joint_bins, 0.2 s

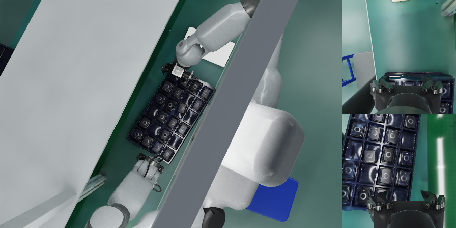R joints 70 21 -129 129 35 -35 -33, 317 -223 154, 11 19 -97, 99 4 12, 89. L joints 110 69 -41 -137 106 -23 0, 236 181 150, 0 -1 -100, 99 -12 1, 89. Camera 208 25 1480, 3 -6 -100, -90 -43 0

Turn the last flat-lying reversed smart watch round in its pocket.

126 153 114 132 136 128 142 255 128 128 128 128 128 128 128 255
